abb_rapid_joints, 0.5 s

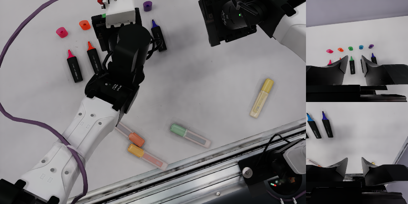R joints 10 98 84 -56 4 11, 353 -240 137, 34 0 -94, -1 -100 0, 51. L joints -45 116 81 8 -36 -14, 460 -11 135, 92 -8 -37, -10 -99 -3, 49. Camera 174 -1 734, 13 -5 -99, -32 -95 0
T_ROB_R: MoveAbsJ [10.3,98.3,84.3,-56.1,4.5,10.9], vmax, fine, tool0;
T_ROB_R: g_MoveTo 50.6;
T_ROB_L: MoveAbsJ [-44.7,116.5,81.5,7.6,-35.5,-14.5], vmax, fine, tool0;
T_ROB_L: g_MoveTo 49.4;

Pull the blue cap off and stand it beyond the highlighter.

T_ROB_R: MoveAbsJ [10.3,98.3,84.3,-56.1,4.4,10.9], vmax, fine, tool0;
T_ROB_R: g_MoveTo 49.8;
T_ROB_L: MoveAbsJ [-44.7,116.4,81.4,8.2,-35.8,-14.4], vmax, fine, tool0;
T_ROB_L: g_MoveTo 50.3;
